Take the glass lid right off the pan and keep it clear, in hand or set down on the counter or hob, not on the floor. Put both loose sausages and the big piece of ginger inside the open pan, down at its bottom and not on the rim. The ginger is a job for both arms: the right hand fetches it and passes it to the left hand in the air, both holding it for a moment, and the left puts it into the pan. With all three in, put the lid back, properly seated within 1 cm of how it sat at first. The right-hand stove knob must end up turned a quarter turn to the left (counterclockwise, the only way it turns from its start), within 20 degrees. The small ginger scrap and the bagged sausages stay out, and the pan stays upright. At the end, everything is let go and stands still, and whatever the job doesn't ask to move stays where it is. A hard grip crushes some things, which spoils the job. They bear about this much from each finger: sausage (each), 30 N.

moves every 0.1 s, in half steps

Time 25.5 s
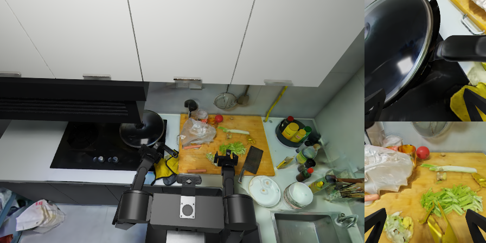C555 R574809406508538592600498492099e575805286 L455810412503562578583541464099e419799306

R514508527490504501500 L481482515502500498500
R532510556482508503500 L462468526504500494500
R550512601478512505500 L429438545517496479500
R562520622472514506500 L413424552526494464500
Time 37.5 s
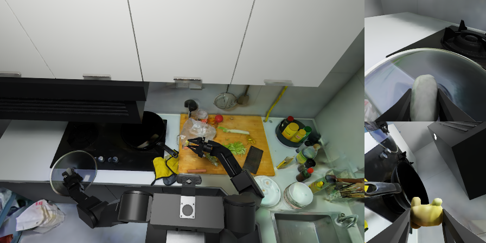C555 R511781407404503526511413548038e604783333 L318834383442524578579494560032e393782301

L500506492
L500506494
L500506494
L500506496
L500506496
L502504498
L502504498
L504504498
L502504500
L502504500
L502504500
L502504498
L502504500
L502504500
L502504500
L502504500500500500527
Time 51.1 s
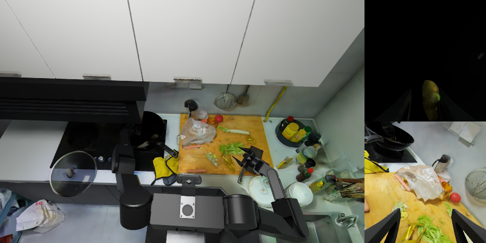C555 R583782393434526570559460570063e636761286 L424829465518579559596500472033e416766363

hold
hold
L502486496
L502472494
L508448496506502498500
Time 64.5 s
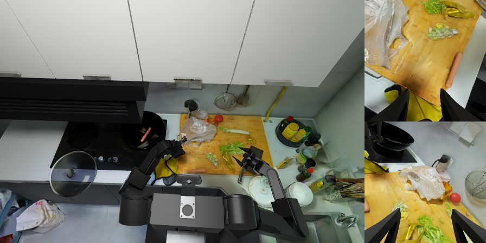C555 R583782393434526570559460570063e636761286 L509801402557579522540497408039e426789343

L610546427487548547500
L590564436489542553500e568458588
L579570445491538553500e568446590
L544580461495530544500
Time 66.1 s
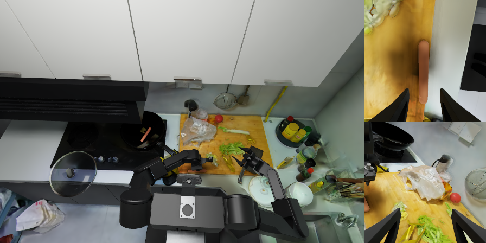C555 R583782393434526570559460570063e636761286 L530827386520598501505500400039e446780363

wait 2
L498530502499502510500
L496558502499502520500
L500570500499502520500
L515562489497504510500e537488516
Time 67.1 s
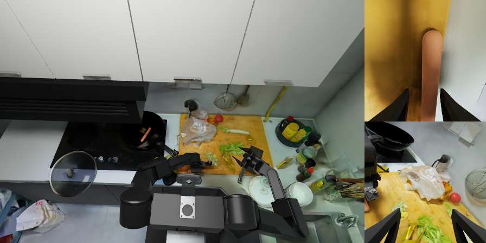C555 R583782393434526570559460570063e636761286 L528843388506600500506500400039e451778366

L515498491500504498495
L515498489500504498495
L515498491500504498492
L515498491500504498492
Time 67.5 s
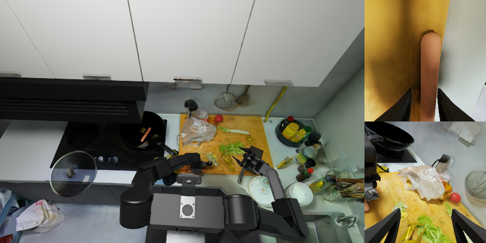C555 R583782393434526570559460570063e636761286 L528843388507600500505500400030e451778366

L512498493500502500492
L506500496500500500492
L502502498500500500492
L500502498500500500492
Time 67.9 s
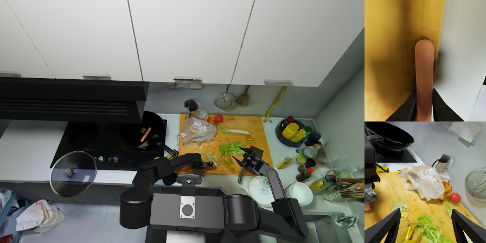C555 R583782393434526570559460570063e636761286 L530843387507600500505500400017e452778366

L500502498500500500492
L500502498500500500493
hold
hold
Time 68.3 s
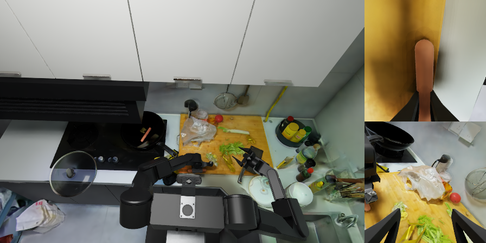C555 R583782393434526570559460570063e636761286 L530843387507600500505500400012e452778366

hold
hold
L500500500500500500506
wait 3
L500470496
L500440494
L504406500499500488500
L495384516503498484500e452456533
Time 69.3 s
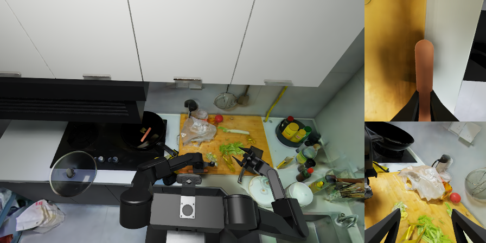C555 R583782393434526570559460570063e636761286 L530832384509600497505497400012e449776366

L477384554508494469500e422442537
L467392576515494457500
L445412586513486447500
L438414600516482439500
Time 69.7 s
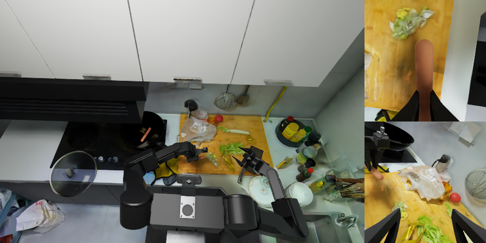C555 R583782393434526570559460570063e636761286 L526812399542590509510505401012e432768369

L421420607518476443500
L412430604521474449500
L402444592520472461500
L395452589518468469500
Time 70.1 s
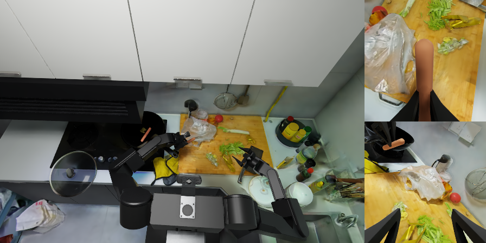C555 R583782393434526570559460570063e636761286 L510797420568567530530513405012e414765362

L385460589519464477500
L377470586515462481500
L365492579505460490500
L358510575500458498500
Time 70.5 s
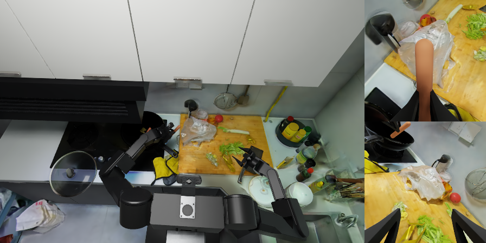C555 R583782393434526570559460570063e636761286 L488792436565555553554516417012e404764355

L358530563488456505500
L357546553477454509500e481502477
L366564536463454514500e493504488
L373576526453452517500
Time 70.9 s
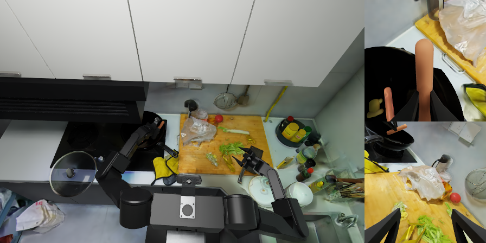C555 R583782393434526570559460570063e636761286 L462803445539572557576509436012e401764353

L395584519451458517500
L411586520453462515500
L450570527470476508500
L474566526484486503500
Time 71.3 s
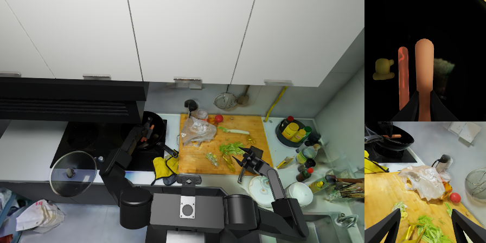C555 R583782393434526570559460570063e636761286 L446820448521589541588501453012e405763357

L481560515492492500500
L487546513
L487518511
L493500508
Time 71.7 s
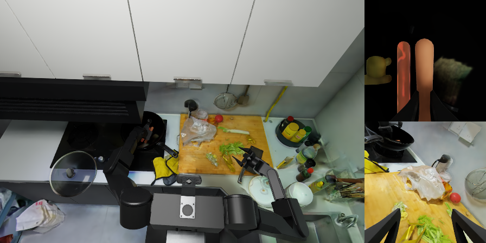C555 R583782393434526570559460570063e636761286 L444828449520590540589500455012e409764359

L496496504
L498496504
L498496504
L500496504
L500496502
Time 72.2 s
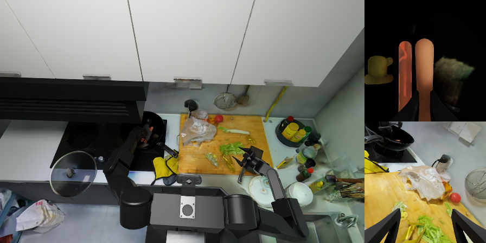C555 R583782393434526570559460570063e636761286 L444828449520590540590500456012e409764360

L502496502
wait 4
L502498502500500500519
L500498500500500500519
L502498502500500500512
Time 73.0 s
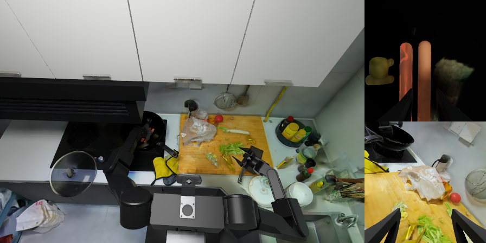C555 R583782393434526570559460570063e636761286 L444827450520589540590500456029e409764360

hold
hold
hold
hold
L501472492
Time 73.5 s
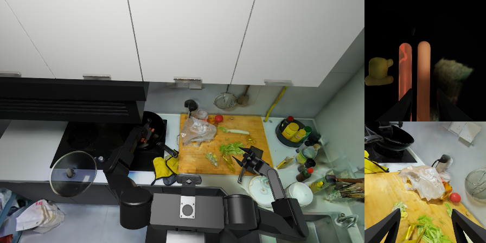C555 R583782393434526570559460570063e636761286 L444827449519590539590500456030e408764359

L505444486
L499418478508500498500
L476414469510496495500
L444430445518490493500
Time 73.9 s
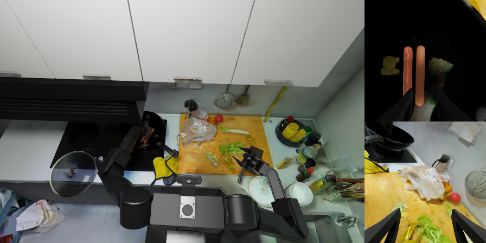C555 R583782393434526570559460570063e636761286 L444810446520587544591501458030e401762353

L425448429524484493500
L404466408526480492500
L394466406532478492500
L388474403530476494500
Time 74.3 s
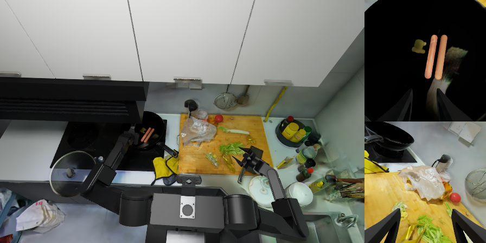C555 R583782393434526570559460570063e636761286 L425803432516574565597501474030e385762330

L386482405526474498500e441482359
L386492407524474499500e456478369
L386498409524472497500
L378508409518470501500
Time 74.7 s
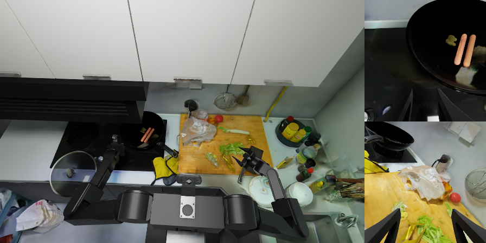C555 R583782393434526570559460570063e636761286 L402801415503559581600501496030e376758305

L376510414518470503500
L380518415518470501540
L376526414516468503540
L373534416514466503530e521516413
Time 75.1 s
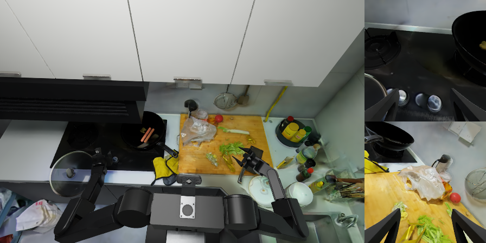C555 R583782393434526570559460570063e636761286 L379803400485544589599501516067e375755287

L372548412512464499511e531530420
L370554410514464501500
L368554412512464503500
L366556414512464503500
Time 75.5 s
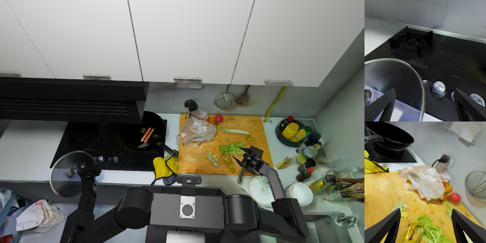C555 R583782393434526570559460570063e636761286 L356810386465531588593498537073e381761275

L368562412512464501500
L370570414508464501500
L377568424508466503500
L403560454508476503500
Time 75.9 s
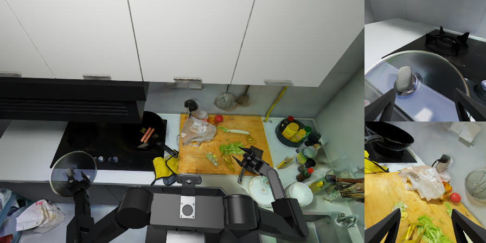C555 R583782393434526570559460570063e636761286 L334822372448522582584495555073e385767275

L424558473504482502500e513536543
L449558489498488500500e511532547
L472562496498492498500
L486540495
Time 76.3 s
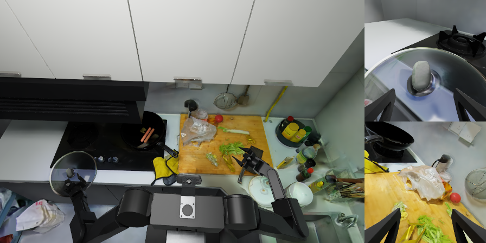C555 R583782393434526570559460570063e636761286 L326831372443519580580493559073e387773283

L487520491496496500500
L493506490
L496502494
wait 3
L485508519498500500495
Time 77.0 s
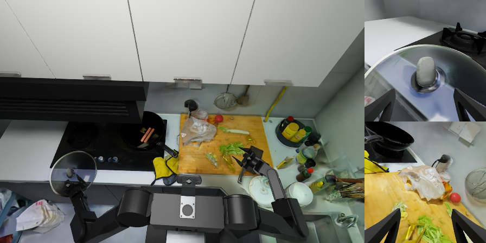C555 R583782393434526571559460570063e636761286 L325834372442521579580494560073e387773286

L471514544500500500495
L459508555502498502492
L449496545500496504492
L451498523496494502492
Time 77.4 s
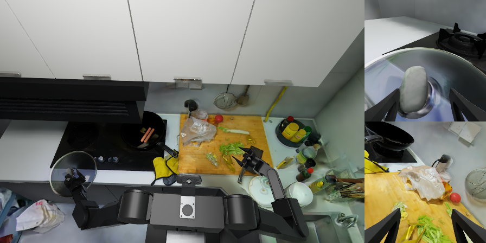C555 R583782393434526571559460570063e636761286 L321836383443519580580493559061e386774301

L461502512496494500494
L476498503
L480494495
L486492493
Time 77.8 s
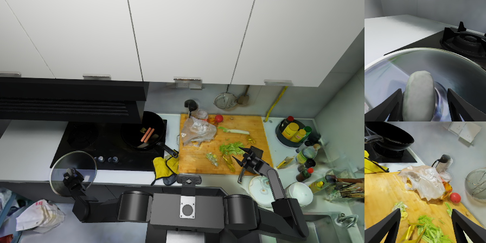C555 R583782393434526571559460570063e636761286 L318837384442521579579493560057e386773307

L490492497
L490490501
L490488501
L492490500
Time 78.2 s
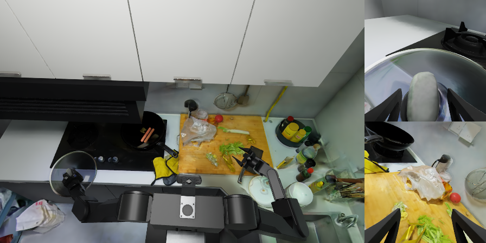C555 R583782393434526570559460570063e636761286 L317836383442521579579494561057e386773307

L496492502
hold
hold
L500498502502500500460
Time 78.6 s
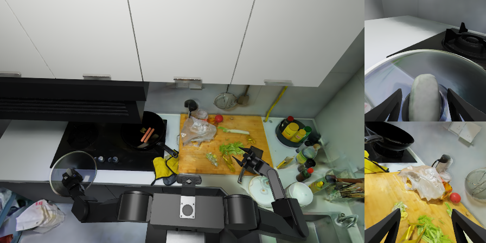C555 R583782393434526570559460570063e636761286 L317836383442520579579494561049e386772307

L500498502502500500460
L500500500500500500460
L500500502500500500469
L500500500500500500469
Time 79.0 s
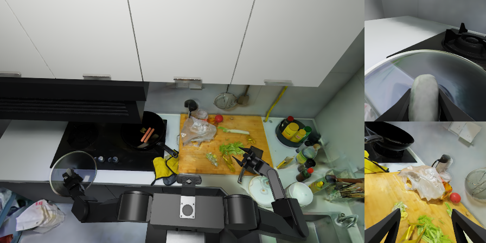C555 R583782393434526570559460570063e636761286 L317836383442520579579494561032e385772306

L500500500500500500469
L498476500
L498452498
L502438498504504502490
L494428506508504505490
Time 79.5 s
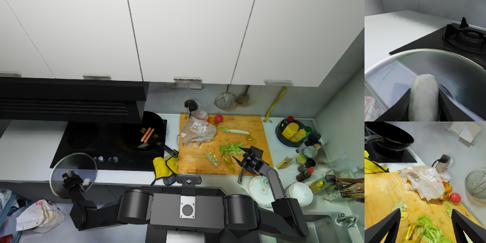C555 R583782393434526570559460570063e636761286 L318835380442526577579495561032e385772298

L489432521510502505490
L488438525510504505490
L485448519510502505490
L483456511508500505490
